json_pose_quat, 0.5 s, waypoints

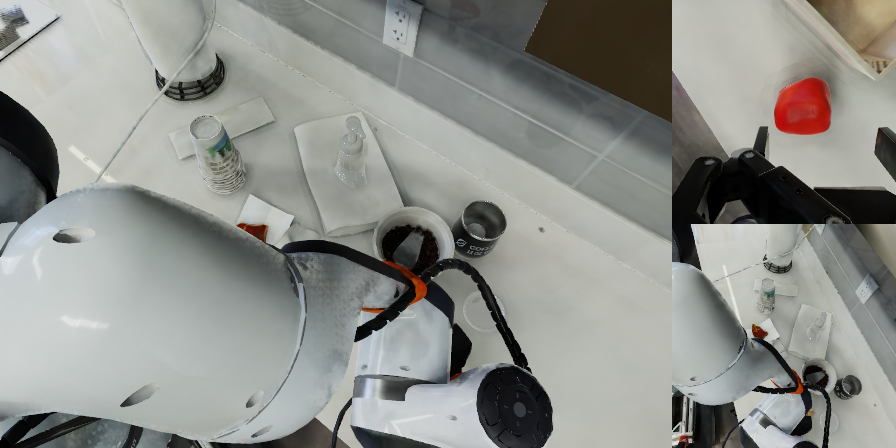R 371 -321 80, 0 -1 -100, 96 -27 0, 75. Camera 242 -236 820, 29 33 -90, 75 -66 0
{"arm": {"position": [0.371, -0.321, 0.080], "rotation": [0.002, 0.796, 0.605, -0.003], "gripper": 0.075}}

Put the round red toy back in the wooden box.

{"arm": {"position": [0.364, -0.310, 0.055], "rotation": [0.000, 0.796, 0.605, -0.002], "gripper": 0.074}}
